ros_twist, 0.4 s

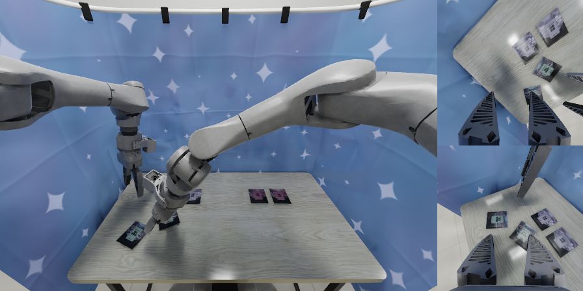R 247 234 83, 23 43 -87, 88 -47 1, 97. L 364 369 116, -16 13 -98, -62 -78 0, 95. Base. Camera -120 23 597, 87 -1 -50, -1 -100 0

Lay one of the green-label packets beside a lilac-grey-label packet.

right_twist: {linear: {x: -0.035, y: 0.192, z: -0.032}, angular: {x: 0.19, y: -0.09, z: 0.16}}
right_gripper: {position: 0.098}
left_twist: {linear: {x: -0.016, y: 0.042, z: -0.015}, angular: {x: 0.06, y: 0.10, z: 0.16}}
left_gripper: {position: 0.097}
cmd_vel: {linear: {x: 0.000, y: 0.000}, angular: {z: 0.000}}
